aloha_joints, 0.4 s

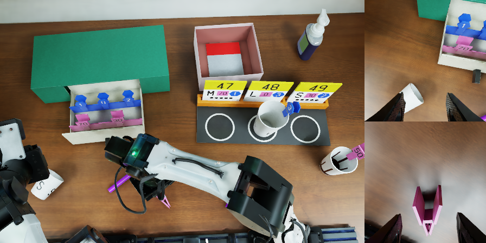R joints 63 120 93 -68 -6 28, 155 93 61, -14 -2 -99, 58 -81 -7, 46. L joints 37 52 59 -61 14 18, 212 361 241, 60 17 -78, 28 -96 0, 36. Camera 26 38 897, 35 -2 -93, -4 -100 1
[0.649, 0.901, 1.032, -1.056, 0.241, 0.320, 0.37, 1.099, 2.087, 1.615, -1.195, -0.110, 0.486, 0.47]

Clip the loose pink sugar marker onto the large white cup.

[0.649, 0.901, 1.032, -1.056, 0.241, 0.320, 0.38, 1.089, 2.174, 1.660, -1.222, -0.142, 0.446, 0.48]
